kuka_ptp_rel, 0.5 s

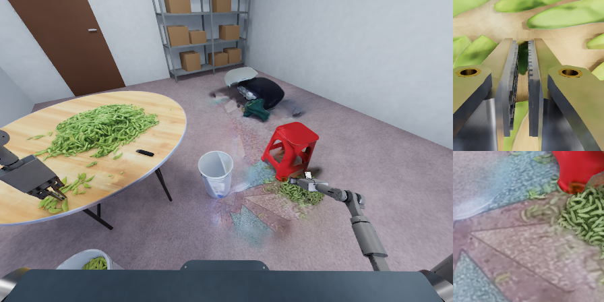R joints -98 96 111 -98 26 45 -13, 596 -424 624, 72 2 -69, 1 -100 -2, 81. L joints 74 59 -104 -91 -47 112 -69, 384 686 783, 0 1 -100, 86 -51 -1, 6. Torso joints 15. Base. Camera 60 1 1371, 72 0 -70, 0 -100 1

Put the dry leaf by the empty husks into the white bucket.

L: PTP_REL {A1 -1.09, A2 -1.35, A3 -0.61, A4 -1.19, A5 -2.08, A6 3.15, A7 -1.31}
L: GRIP(6.3)
SET_base({forward 0.0, left 0.0, turn_left -0.05})
